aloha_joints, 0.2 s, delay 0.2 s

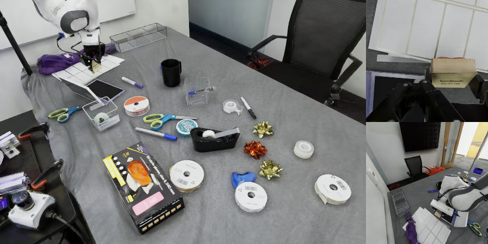R joints 17 36 16 -116 14 154 82, 493 368 67, -9 27 -96, 91 41 3, 52. Camera 265 -724 608, 40 62 -67, 81 -58 -5
[0.300, 0.625, 0.282, -2.021, 0.244, 2.681, 1.430, 0.59]

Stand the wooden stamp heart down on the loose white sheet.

[0.726, 0.523, -0.101, -2.142, -0.161, 2.693, 1.834, 0.14]
